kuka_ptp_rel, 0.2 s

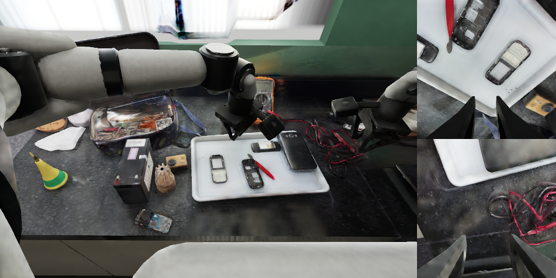R joints -52 90 -52 -125 8 32 -69, 414 -321 150, 0 8 -100, 99 -17 -1, 44. L joints -69 32 -71 -112 -18 23 -82, 451 -16 141, 3 0 -100, -68 73 -2, 21. Torso joints 688. Base. Camera 66 59 523, 69 -1 -72, 0 -100 1

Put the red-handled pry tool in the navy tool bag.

R: GRIP(45.6)
L: PTP_REL {A1 0.22, A2 -4.67, A3 -0.63, A4 2.14, A5 -0.77, A6 -1.78, A7 -0.14}
L: GRIP(22.3)
